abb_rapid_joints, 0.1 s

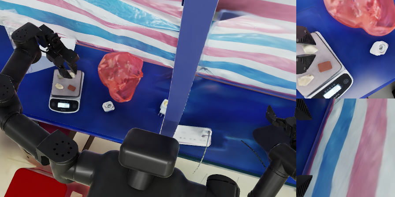R joints 3 -24 -34 -121 10 57 68, 483 -447 166, 75 29 -59, 38 -93 2, 108. L joints -73 70 -85 -67 6 -29 -81, 410 437 82, -11 -22 -97, -90 43 0, 20. Camera -104 -54 1572, 31 9 -95, 27 -96 0
T_ROB_R: MoveAbsJ [2.8,-23.7,-34.3,-120.6,10.2,56.5,67.5], vmax, fine, tool0;
T_ROB_R: g_MoveTo 107.8;
T_ROB_L: MoveAbsJ [-73.0,69.9,-84.5,-67.0,6.2,-29.3,-80.8], vmax, fine, tool0;
T_ROB_L: g_MoveTo 20.4;

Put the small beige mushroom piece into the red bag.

T_ROB_L: MoveAbsJ [-73.1,69.7,-84.4,-67.5,6.2,-28.4,-80.8], vmax, fine, tool0;
T_ROB_L: g_MoveTo 17.5;
